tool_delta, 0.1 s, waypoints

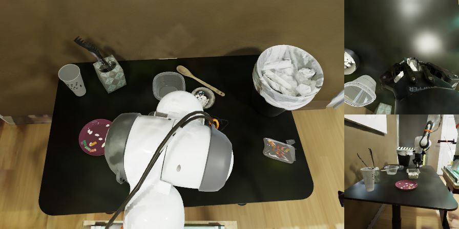R 49 1049 380, 0 100 0, -43 0 -90, 30. Camera 1137, 0 89 45, 100 0 0

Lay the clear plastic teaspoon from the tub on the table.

R503498504500500498501
